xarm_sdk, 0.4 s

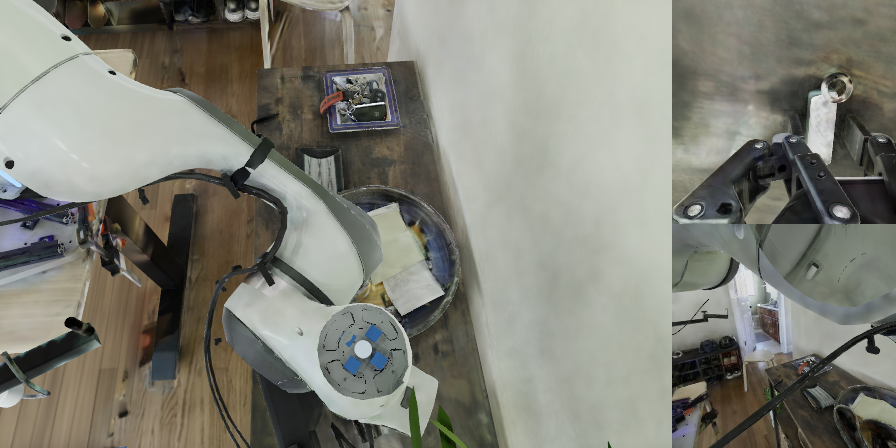R 588 -461 23, 0 1 -100, -30 95 1, 36. Camera 564 -526 700, 3 45 -89, 100 -6 0
arm.set_servo_cartesian([587.8, -460.8, 23.1, 179.6, 0.2, -162.6])
arm.set_gripper_position(350)

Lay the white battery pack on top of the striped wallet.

arm.set_servo_cartesian([587.5, -460.9, 22.3, 180.0, 0.1, -163.0])
arm.set_gripper_position(343)
